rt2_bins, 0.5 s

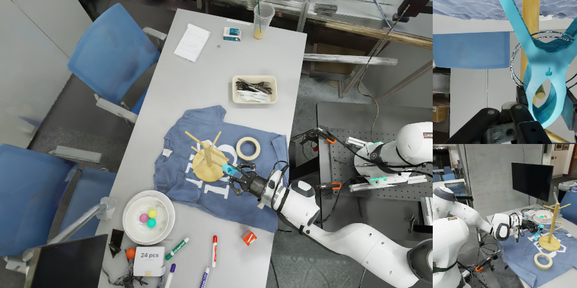R 611 83 169, 83 -46 -32, 47 88 -3, 33. Camera 646 235 1059, 2 -27 -96, -100 -8 0

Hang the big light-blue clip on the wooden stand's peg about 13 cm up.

0 128 128 128 128 128 128 255
